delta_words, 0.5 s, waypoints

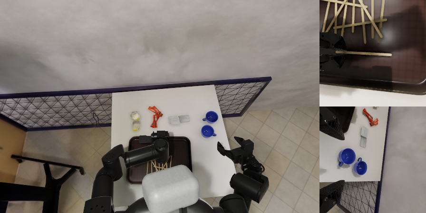R 358 1071 319, -22 59 78, 96 -1 28, 92. L -2 1299 324, 0 100 -1, 0 1 100, 5. Camera 1316, -1 90 44, 100 1 0

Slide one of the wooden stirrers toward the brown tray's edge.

L right 1 up 14 tipaway 0 open 15
